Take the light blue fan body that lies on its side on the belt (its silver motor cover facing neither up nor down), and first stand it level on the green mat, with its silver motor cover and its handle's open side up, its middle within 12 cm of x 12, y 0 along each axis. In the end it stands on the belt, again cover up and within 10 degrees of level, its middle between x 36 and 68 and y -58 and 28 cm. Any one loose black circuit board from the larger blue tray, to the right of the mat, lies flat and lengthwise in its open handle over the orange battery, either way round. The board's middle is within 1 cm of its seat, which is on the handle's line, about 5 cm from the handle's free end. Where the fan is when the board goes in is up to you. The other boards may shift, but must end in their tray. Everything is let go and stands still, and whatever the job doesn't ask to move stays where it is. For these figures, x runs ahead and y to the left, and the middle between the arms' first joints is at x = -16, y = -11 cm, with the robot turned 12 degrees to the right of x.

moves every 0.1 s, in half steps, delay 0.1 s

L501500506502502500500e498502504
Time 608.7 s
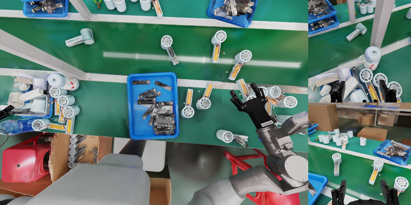C588 R577621266471528591595500530070e548639153 L358622258538557572589499454071e360607136

L502498522506506501500e490510515
L507498544514512502500e479522532
L513494565521518506500e471530547
L519492582525522507500e465534564
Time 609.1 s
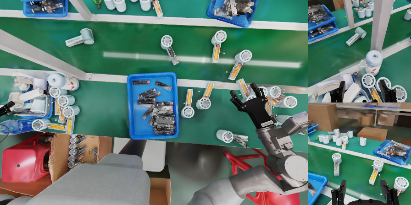C588 R577621266471528591595500530070e548639153 L359621264542553574586504449071e357609141

L527488596529528511500e459534581
L536488605532532515500e456530593
L544484610534534520500e453520604
L549482611535536526500e454506610
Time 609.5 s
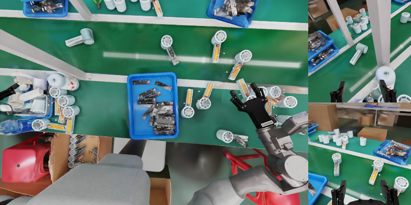C588 R577621266471528591595500530070e548639153 L365619283552542574572525435071e349615157

L548482607534538532500e454492614
L543482598532538539500e458476611
L532482587531536545500e461460603
L517486577528534549500e466446592
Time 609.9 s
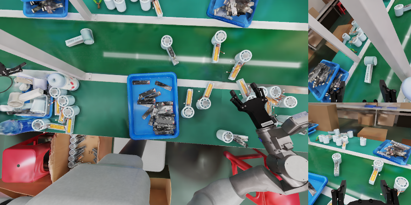C588 R577621266471528591595500530070e548639153 L374616303561540568542557429071e340612178

L497488563524530550500e471438580
L475488551522526550500e475434563
L458488539517522548500e481432546
L445488528513516545500e484434534
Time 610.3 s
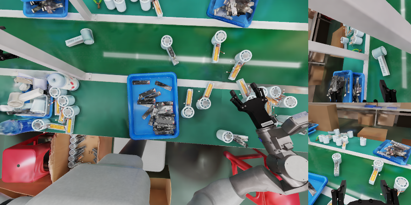C588 R577621266471528591595500530070e548639153 L373615315560551562502576435071e335601193

L437486517510512539500e488440519
L439488509508508533500e491450511
L448490506505506524500e494464505
L468494502504504514500e496478502
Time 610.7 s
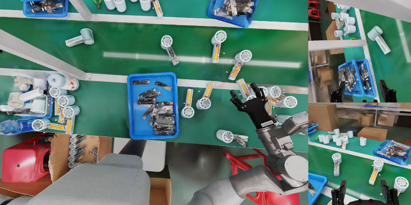C588 R577621266471528591595500530070e548639153 L363614317551561561478578441071e332590197

L484496502e498492500
L496498500
hold
hold
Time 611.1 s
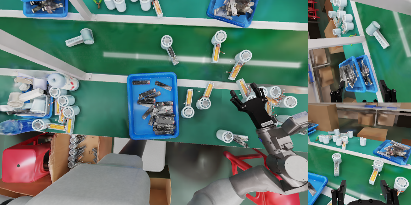C588 R577621266471528591595500530070e548639153 L359613318549563561472577443071e332588198

hold
L498504502498498498500e500500500
L498512504495496494500e500504502
L499524506493492489500e503512506
L499536510490488483500e505520508
L502550514486486479500e506524513
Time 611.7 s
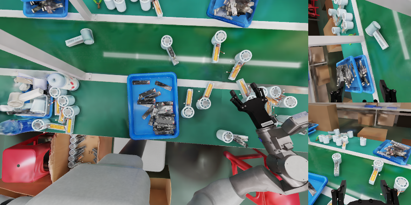C588 R577621266471528591595500530070e548639153 L359616319549562561479576439071e332589199

L508560519481486476500e508524521
L515568523479484474500e511526527
L523574524477484474500e513528531
L533580525475484475500e516528536
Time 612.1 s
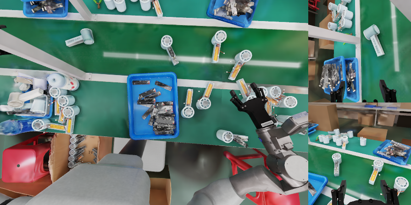C588 R577621266471528591595500530070e548639153 L360629322553562558499569428071e334594203

L541582526471484475500e519524542
L549582525469486477500e521520548
L553578526470488481500e524514554
L557572526470488485500e526508555
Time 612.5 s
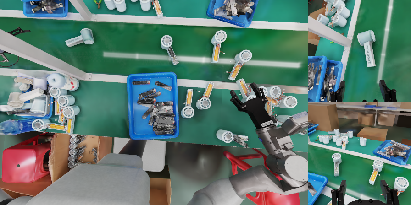C588 R577621266471528591595500530070e548639153 L368646327557564551518551416071e338598211

L555566524471490489500e526502557
L551556523471492493500e529496559
L543548521472492499500e528488557
L536536520476492503500e528482553
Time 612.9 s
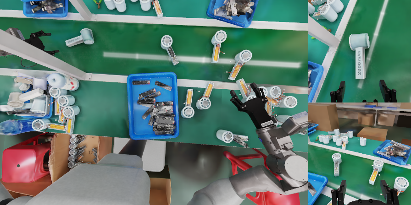C588 R577621266471528591595500530070e548639153 L378658331559569543527533410071e343599221

L526528519479492506500e525480547
L516520520481492508500e525478544
L510510519485492508500e523476540
L502504516489492509500e519476530
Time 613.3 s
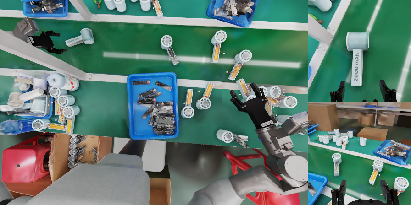C588 R577621266471528591595500530070e548639153 L383665335553578533533517407071e349595232

L498500514491494509500e515478525
L497498512495496507500e514484519
L499498508e507490511
Le503496506
